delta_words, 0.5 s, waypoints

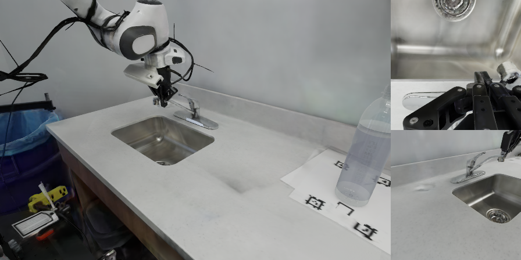R -118 276 786, 1 95 32, -82 -18 54, 0. Camera 404, 0 44 90, 100 0 0

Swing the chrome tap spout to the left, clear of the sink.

R left 47 up 2 away 71 tipaway 1 cw 1 tipright 1
